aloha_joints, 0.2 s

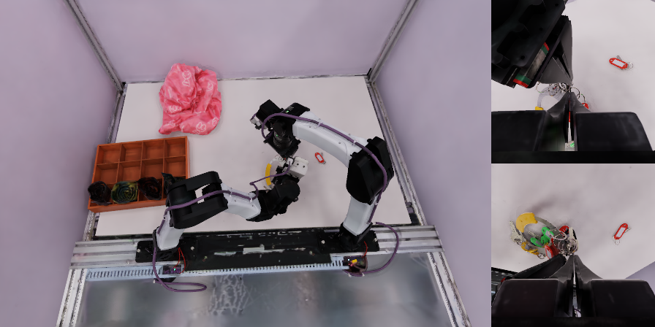R joints 39 105 88 -66 10 -2, 281 -118 115, 21 -6 -98, 63 -75 18, 3. L joints -75 115 56 44 -54 -2, 252 -117 102, 92 -35 -15, -37 -91 -16, 2. Camera -177 47 947, 47 -2 -89, -5 -100 0
[-1.310, 2.000, 0.984, 0.769, -0.935, -0.038, 0.02, 0.678, 1.836, 1.542, -1.154, 0.179, -0.038, 0.03]

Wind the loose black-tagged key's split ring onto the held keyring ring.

[-1.297, 2.002, 0.984, 0.766, -0.953, -0.044, 0.00, 0.595, 1.727, 1.427, -1.026, 0.007, -0.118, 0.00]
